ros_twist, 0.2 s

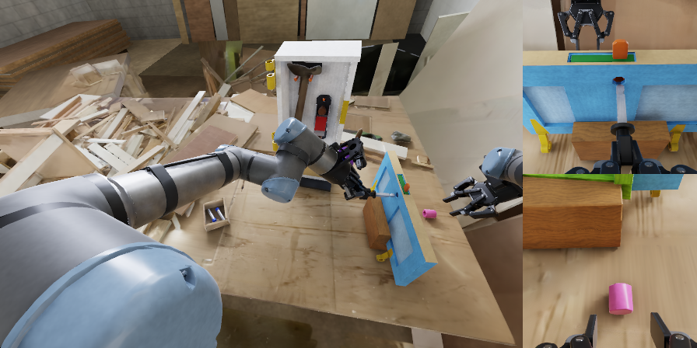R 561 -485 66, -2 61 -79, 100 2 -1, 51. L 489 -174 204, 0 -72 -70, -100 -1 1, 13. Camera 73 6 734, 65 19 -74, 17 -98 -10

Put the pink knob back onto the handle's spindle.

right_twist: {linear: {x: -0.002, y: 0.040, z: -0.046}, angular: {x: 0.00, y: 0.00, z: 0.00}}
right_gripper: {position: 0.050}
left_twist: {linear: {x: 0.003, y: -0.014, z: 0.000}, angular: {x: 0.00, y: 0.00, z: 0.00}}
left_gripper: {position: 0.000}
